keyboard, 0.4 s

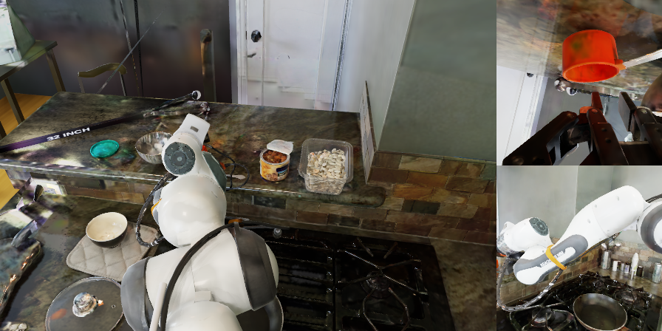R -183 649 960, -10 45 89, -96 20 -21, 23. Camera 882, 0 61 79, 100 0 0

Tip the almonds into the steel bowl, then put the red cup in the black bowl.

> a3 f1 i3 q3 l2
